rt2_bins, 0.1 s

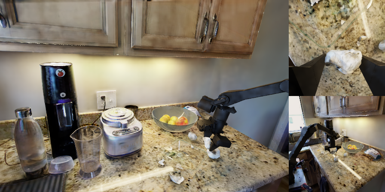R 439 186 84, 7 14 -99, 94 -35 1, 59. Camera 20 698 502, 88 -36 -31, -36 -93 5

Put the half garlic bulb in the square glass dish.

0 128 131 129 128 128 126 96
